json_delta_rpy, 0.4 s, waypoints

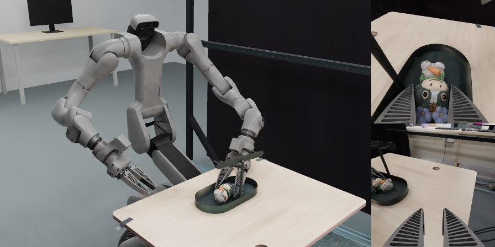R 274 -395 123, 73 38 -57, 46 -89 0, 39. L 344 -71 25, 20 -68 -70, -95 -30 1, 70. Base. Camera 1350 -1153 849, -71 61 -34, 65 76 0

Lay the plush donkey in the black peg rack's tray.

{"right": {"position": {"x": 0.0, "y": 0.0, "z": -0.1}, "grip": 0.33}, "left": {"position": {"x": 1.5, "y": -0.8, "z": 1.5}, "rotation": {"roll": 0.4, "pitch": -0.6, "yaw": -0.1}, "grip": 0.72}, "base": {"forward": -0.1, "left": 0.0, "turn_left": 0.0}}
